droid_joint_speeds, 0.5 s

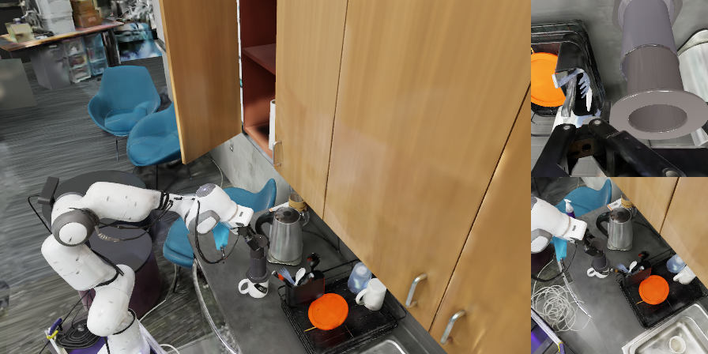R joints -46 -24 28 -143 4 153 9, 515 -182 276, 43 -30 -85, 50 86 -5, 83. Camera -252 -939 1341, 60 56 -57, 68 -73 0

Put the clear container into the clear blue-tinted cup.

[-0.02, 0.03, 0.03, -0.04, -0.02, 0.07, 0.03, 0.52]
